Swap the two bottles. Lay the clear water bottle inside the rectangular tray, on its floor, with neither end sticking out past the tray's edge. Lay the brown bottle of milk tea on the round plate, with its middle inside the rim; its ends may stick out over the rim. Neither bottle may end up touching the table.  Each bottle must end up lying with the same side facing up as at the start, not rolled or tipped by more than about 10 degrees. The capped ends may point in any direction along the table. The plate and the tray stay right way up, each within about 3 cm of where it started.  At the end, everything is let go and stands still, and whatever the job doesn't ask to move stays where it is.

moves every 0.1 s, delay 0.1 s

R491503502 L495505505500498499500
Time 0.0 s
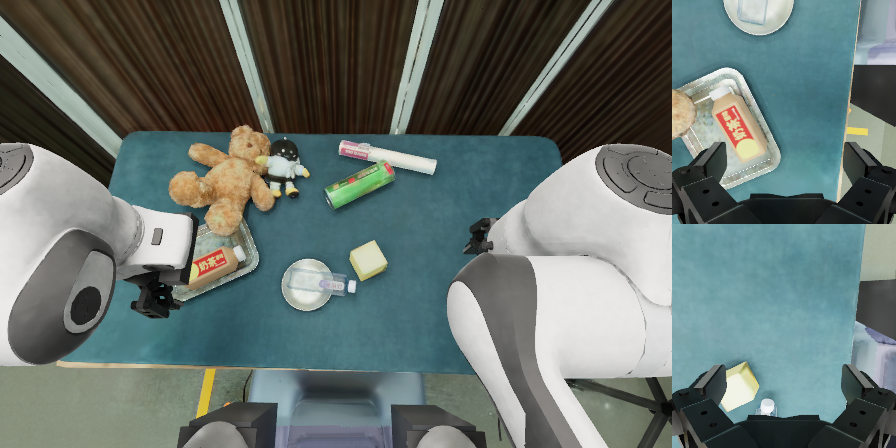C568 R555635280500600500499500400085e556551162 L432636281501600499501499400085e431550165

R481506503500501499500 L490511510500497499500
R462512507500502498500 L482521518500494497500
R450516510500502497500 L479526522500491496500
R442518512500503496500 L479528523501489495500
R442518513500504495500 L481527522501488495500
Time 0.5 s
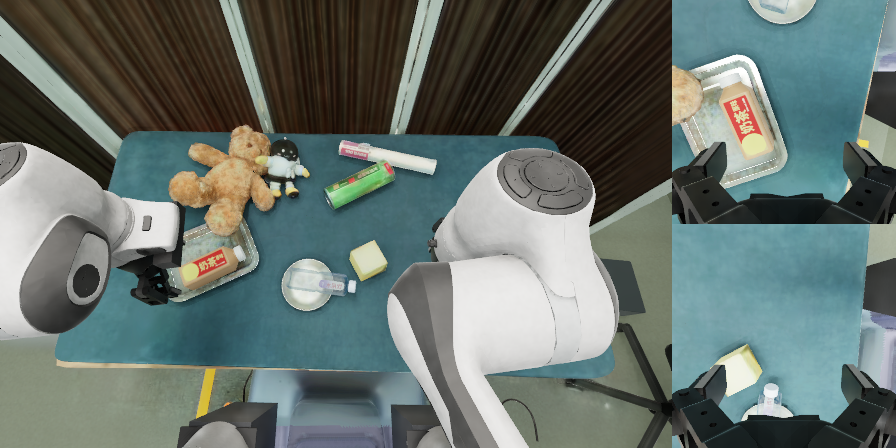C568 R538640283503600500497500400085e555549168 L424645288506600500513499401085e431547174

R442519513499504495500 L483528520502487494500
R442520513499504495500 L482530519502487494500
R444524513499504494500 L484534516502488495500
R446526512500504494500 L487535515502489495500
R448532511500504495500 L490537512502490496500
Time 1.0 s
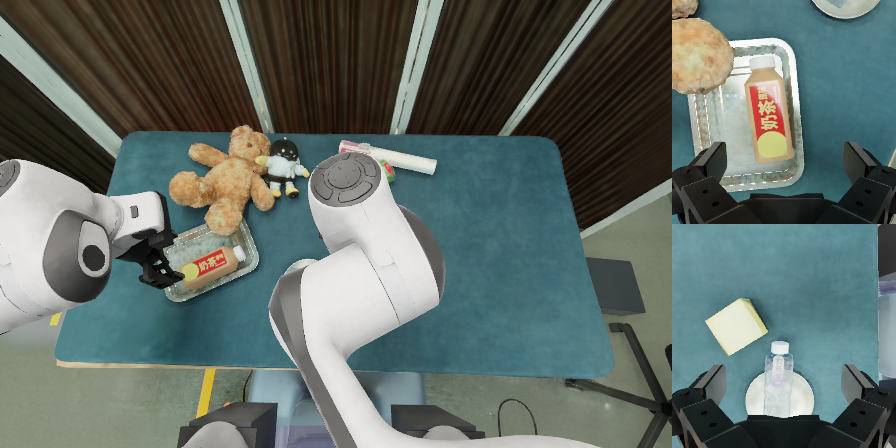C568 R508651288513599498489500401085e549544190 L415661298515599505536499407085e428543191

R450535512500503495500 L492538510502491496500
R461542511499503495500 L497532506502494498500
R468545510500503496500 L499525504
R484537507 L501510502
R492526503 L500503501
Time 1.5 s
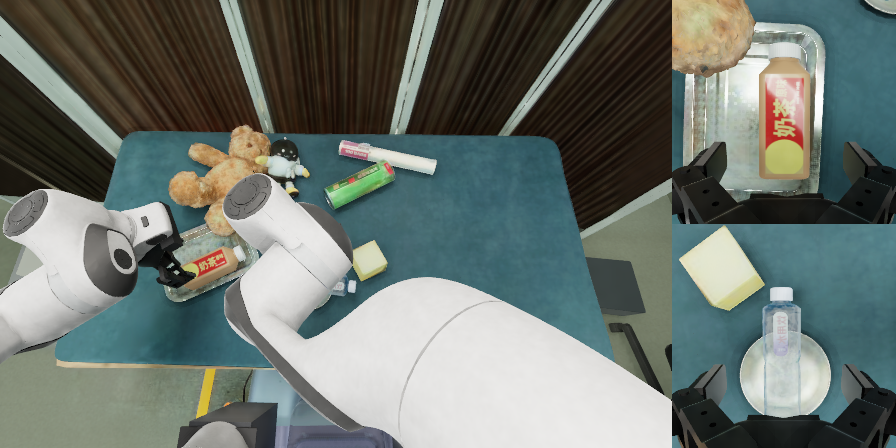C568 R487672293520598496484499401085e543547218 L412676301518598509546500411085e427543206

R500509501
R500502501
hold
hold
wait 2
R509503499499500499487 L506506503500500499488
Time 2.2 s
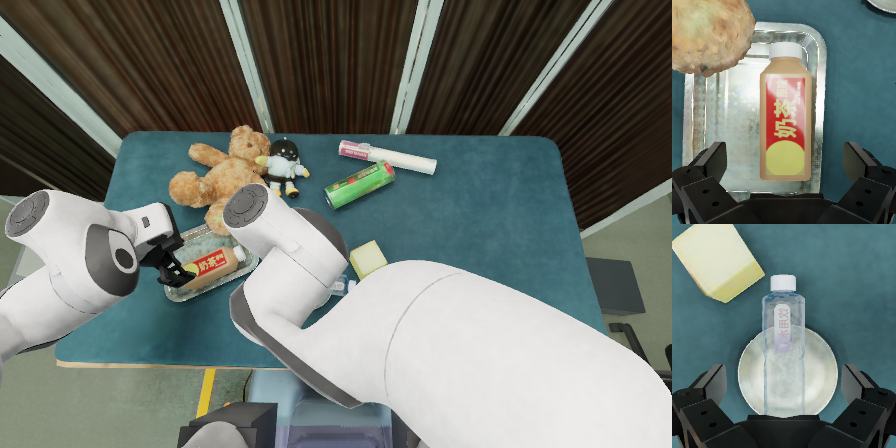C568 R486676293520598497484500401085e542549224 L412677301518598510546500411085e427544208

R518506498499500498487 L512512506500500499488
R520524498499499495490 L511532506500500500491
R516539498500499494500 L506547505
R505544499500500496500 L501547502
R501536502 L501536503
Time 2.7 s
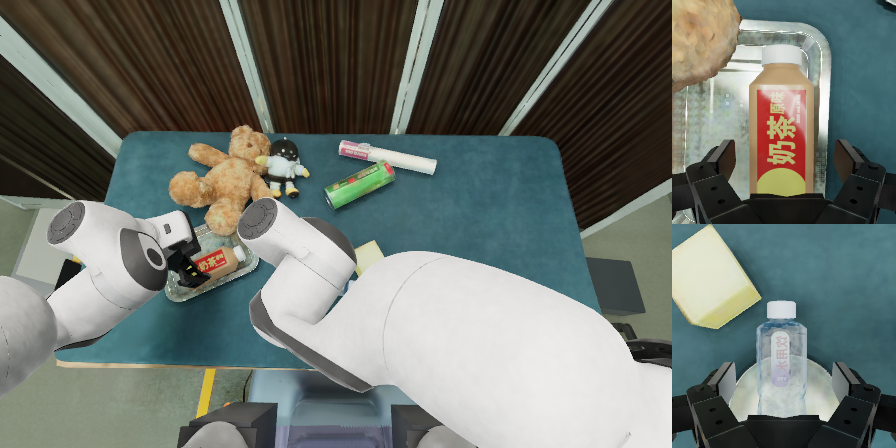C568 R493688292527596495484499401072e542551229 L416691302518598509546499411073e428546219

R499519504 L501520504
R498514501 L499516502
R499510501 L499511501
R499508501 L499508502
R499503501500500501460 L499504501500500500460
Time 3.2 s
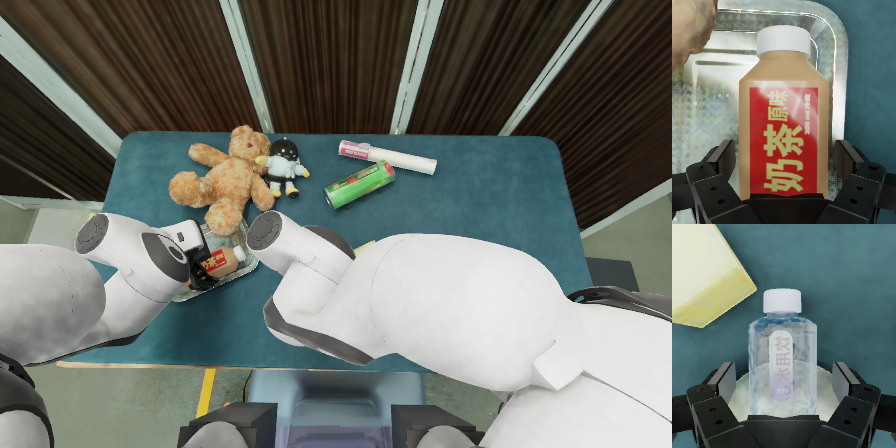C568 R494697292528596495484500401072e540555237 L417700303519598509546500411073e429550231

R499501500500500500460 L499501501500500500460
R500499500500500500460 L500500500500500500460
R500499500500500500460 L500500500500500500460
R499499501500500500460 L500500500500500500460
R500500500500500500460 L500501500500500500460
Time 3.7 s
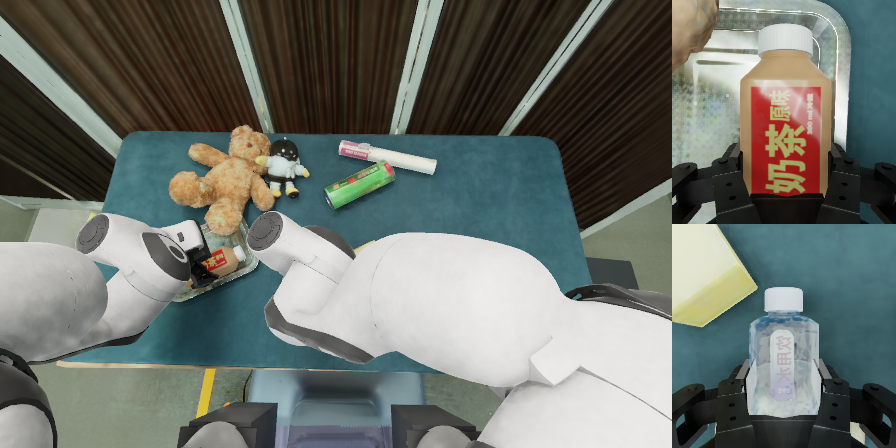C568 R494698292528596496484500401040e540555237 L416701303519598510546500411049e429550232

R500501500500500500464 L500501500500500500460
R500501500500500500464 L500501500500500501460
R500489500500500500464 L500491500500500501460
R500478500 L500481500
R509457497 L504461493
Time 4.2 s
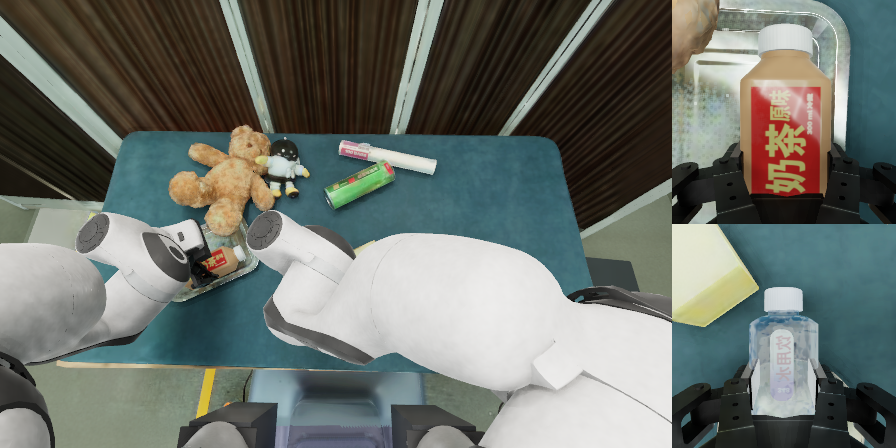C568 R493696293528596496484500401037e541554234 L416699303518598509546500411049e429549228

R518446493499500501490 L508449486500501499490
R542456488499500503490 L522450474500506500490
R557473485500499504490 L533459470500510500490
R568492482500500504490 L549474477500512501490
R565497483501500504490 L557481488500514500490
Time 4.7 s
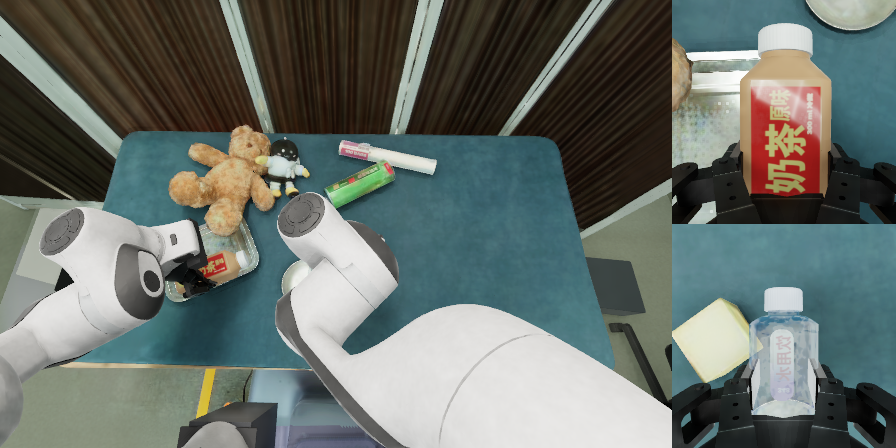C568 R512676288525597496484500401037e546545209 L427678293519598508536500407049e428543201

R562498484501499503490 L563490499500516500490
R561500485501499503490 L562494503500516500490
R546501489 L561498506500515500490
R531500493 L562501506499515500490
R511499498 L559506506500512499490
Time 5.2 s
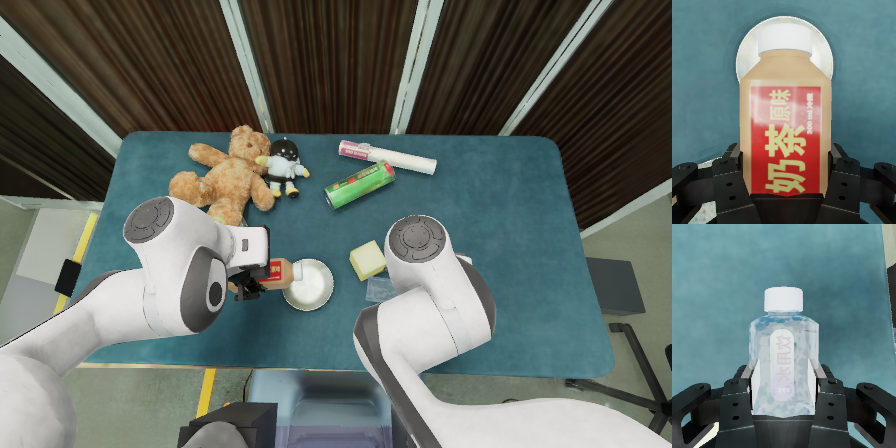C568 R542676281521598496484500401037e550543190 L460674291520598501506500400049e431543198

R504499499 L556508506500509499490
L538512504501505499490
L525512504
L507507503
L502501502
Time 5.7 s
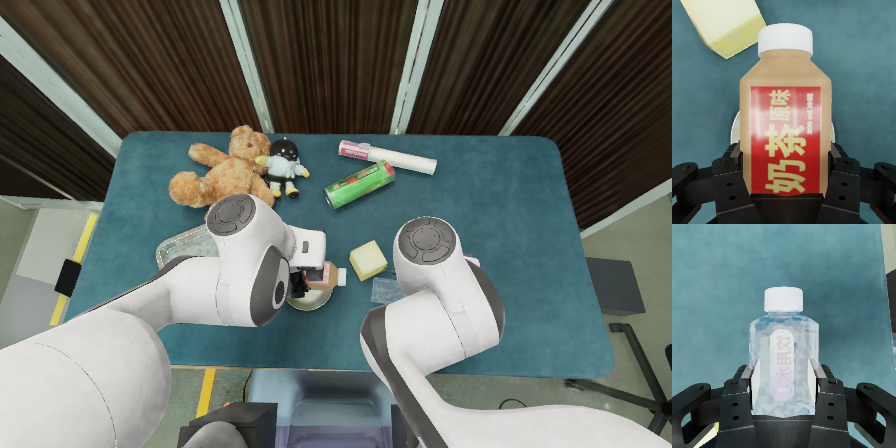C568 R544675280521598497485500401037e550543189 L481679293521598499494500400049e437544209

L501497502
L501497502
L500498501
L500498501
hold
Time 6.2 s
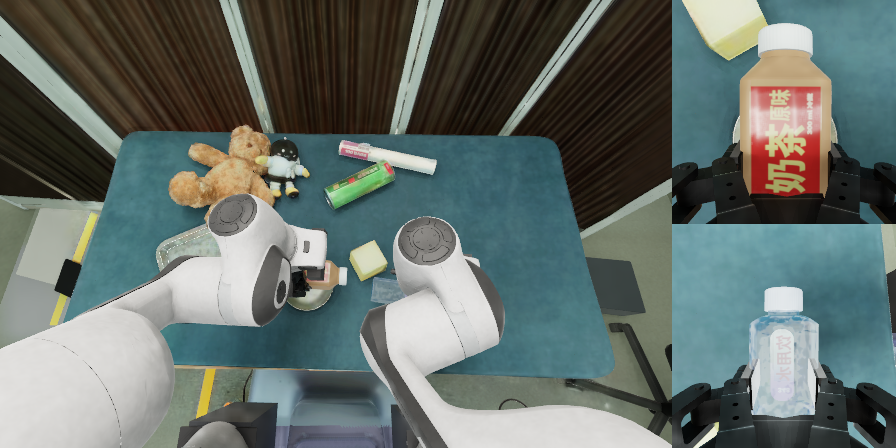C568 R544675280521598497485500401037e550543189 L481679293521598499494500400049e437544210

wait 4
L499511500
L497522499
L497537500
L499543501
L501533502
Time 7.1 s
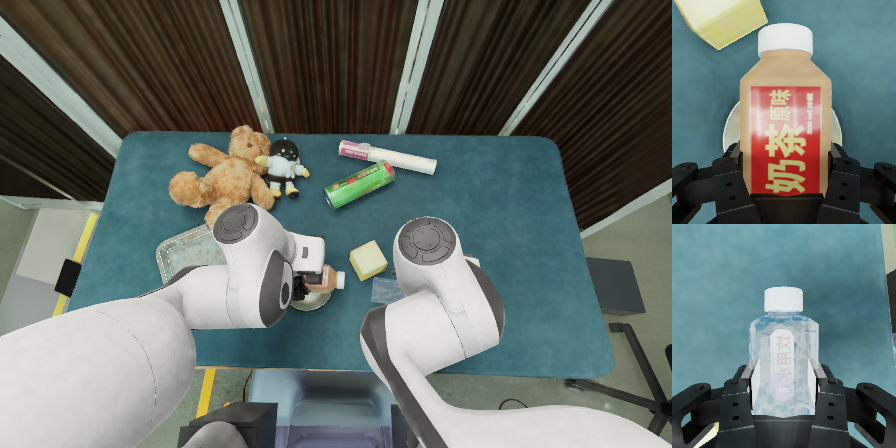C568 R544675280521598497485500401037e550544189 L480689293521598499494500400049e440545217

L502522502
L502510502
L501508500
L500506500
L500502501
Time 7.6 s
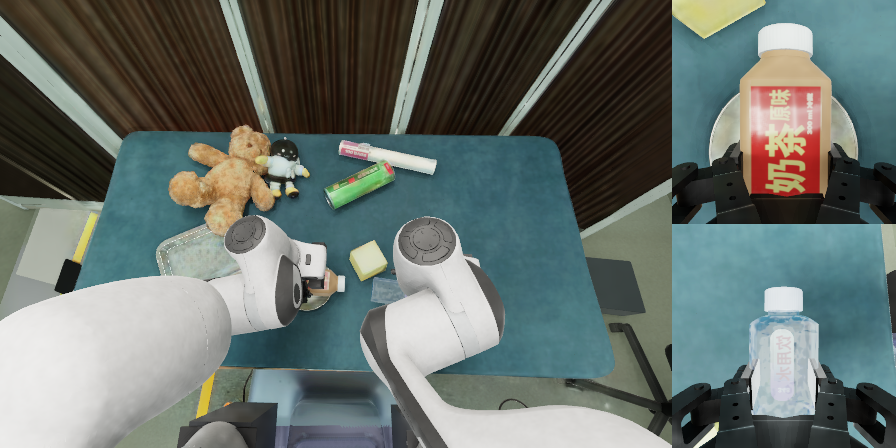C568 R544675280521598497485500401037e550544189 L480698293521598499494500400049e444549226

hold
hold
hold
L500501500500500501536
L500501500500500501536
L500501500500500500536
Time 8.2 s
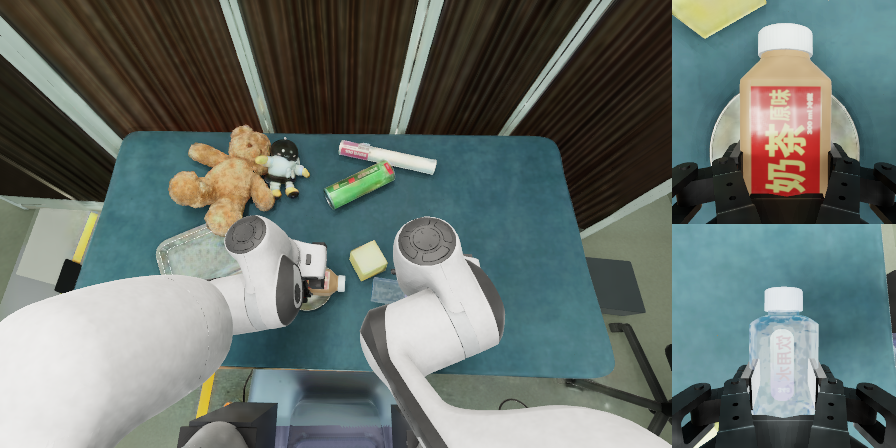C568 R544675280521598497485500401037e550544189 L480698293521598499494500400053e444549226

L500501500500500500529
L499491499499500500519
L499480499499500501510
L497458499
L494445497
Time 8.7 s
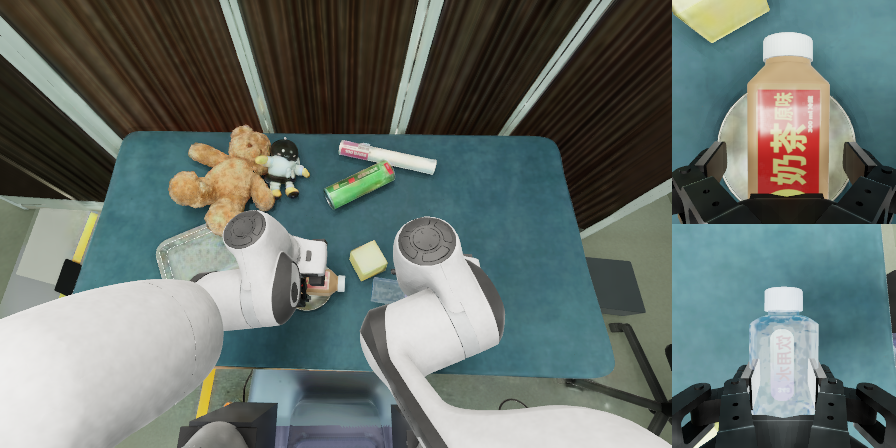C568 R544675280521598497485500401037e550544189 L480693294521598499494500400085e442547221

R490499501 L476446492
R480499501 L459455489
R459498501500498500490 L442473486
R447497501499496500490 L439482485
R437496502499495500490 L437492484
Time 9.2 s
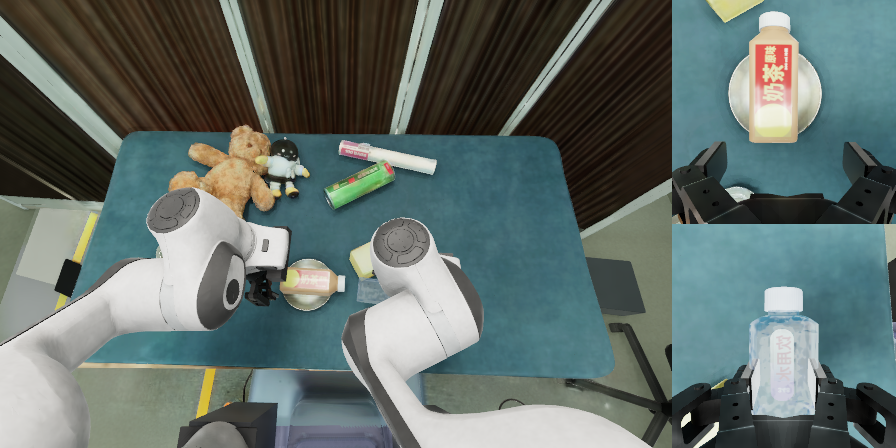C568 R532675281521598498488501401037e549543191 L462670290520598499495500400085e430543195

R437496503499494500490 L437496485
R438497504499492500490 L437498485
R438497504499491500490 L437499485
R438498505499491499490 L437499485
R438498506499491499490 L438499486
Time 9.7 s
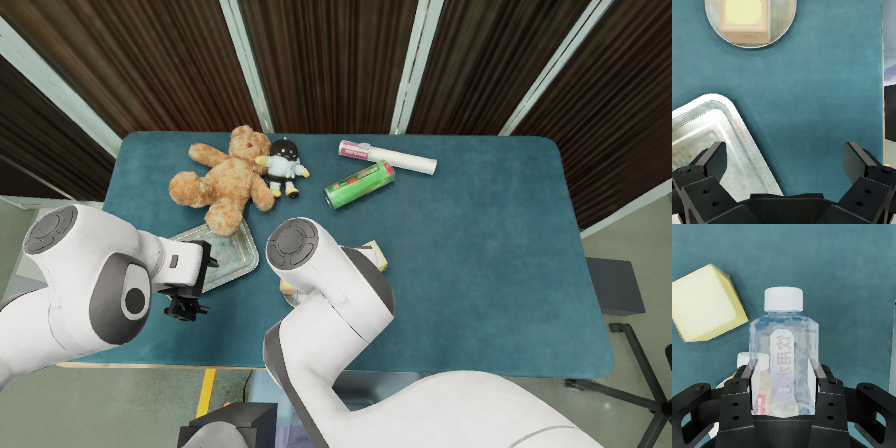C568 R499673282520598501504500400037e545544203 L428668283520598499495500400085e426544183

R438500507500490499490 L438499486
R438500508500490500490 L437499486
R438501508500490499490 L437500486
R438501510499490499490 L437500487
R438502512499491499490 L438499487
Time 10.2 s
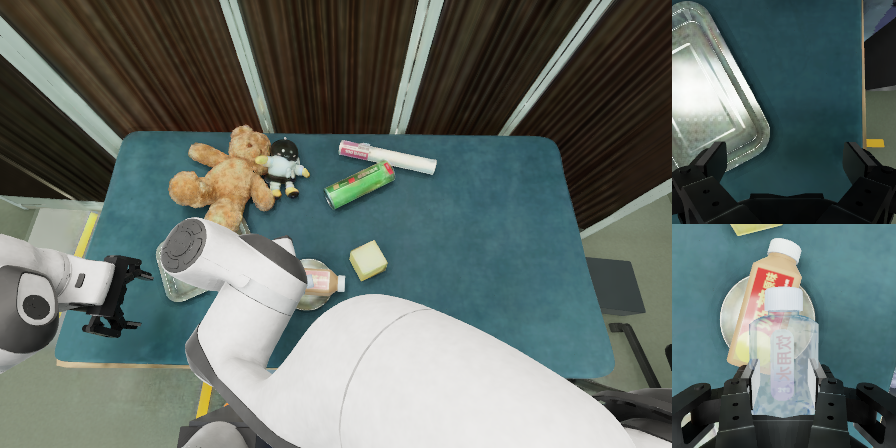C568 R466673286519598505524500403037e537550223 L395668276520598499495500400085e425545184

R439504512500492499490 L437499487
R439506513500492499490 L440500487
R439507514500492499490 L443500488
R443508517500494499490 L459500492
R446509518500495499490 L472500495
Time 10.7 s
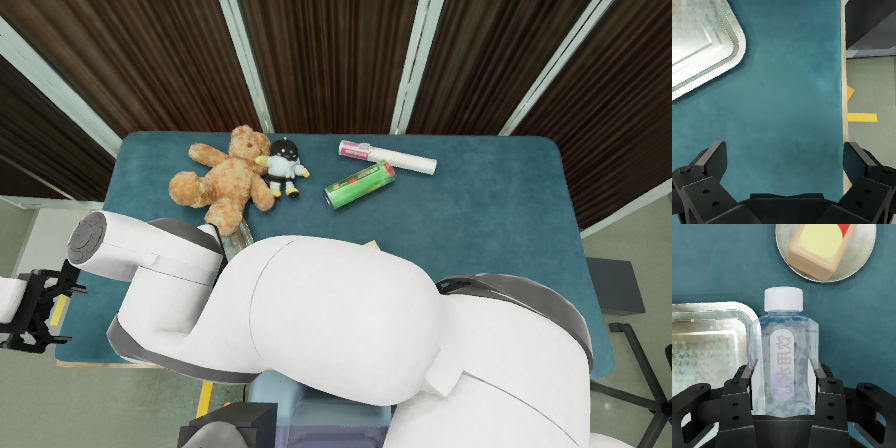C568 R437675291518598508538500408037e524563240 L366668269519598499495500400085e420544193

R460508513500497499490 L490500498
R473506510 L497500499
R491502506
R498501503
R502501500
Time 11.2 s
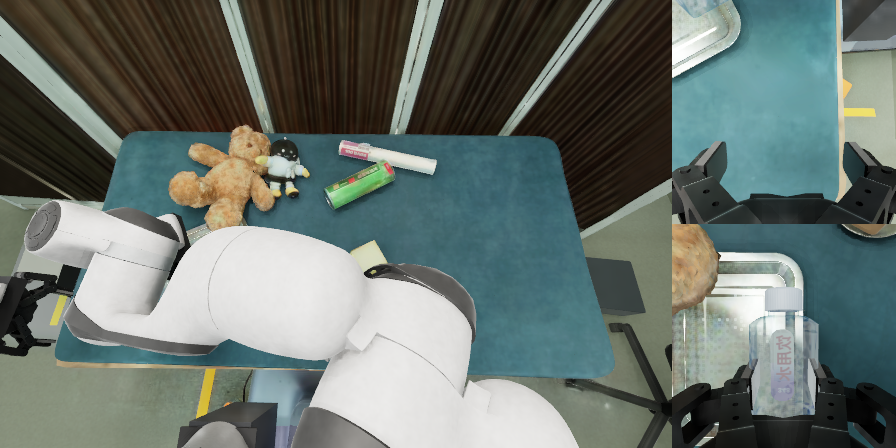C568 R418678297518598509543500410037e511577246 L358668268520598498494499400085e419544197

R501502499
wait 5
R500507506
R500514511
R500530519500501500490
R499539523
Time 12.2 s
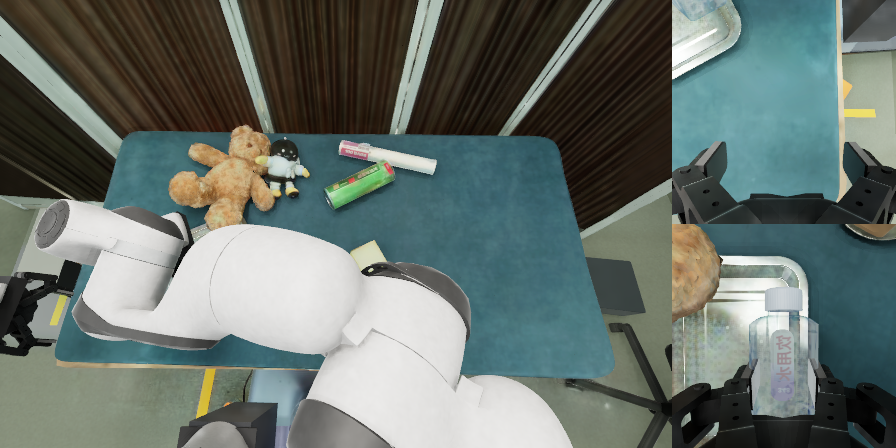C568 R419682300519598509542500409037e510580248 L359668268520598498494500400085e419544197

R498538517
R497530509
R498517502
R499513501
R499510501
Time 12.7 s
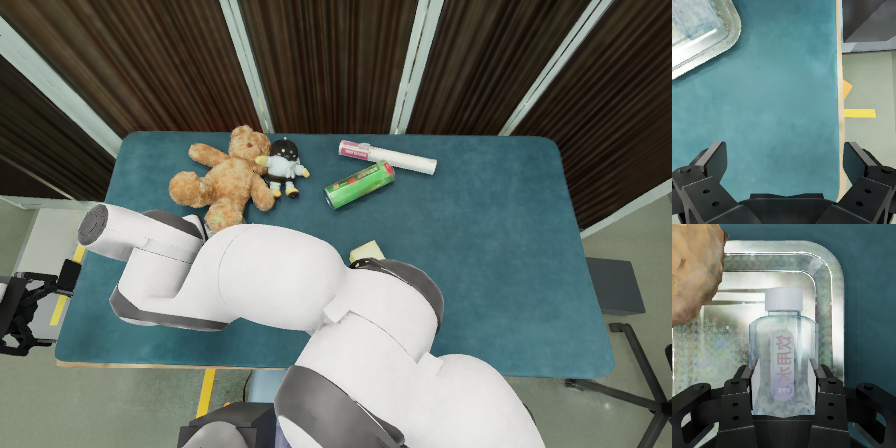C568 R419697305519598509542500409037e507589252 L359668268520598498494500400085e419544197

R499508501
R499503500
hold
hold
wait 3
R499501500500501500532
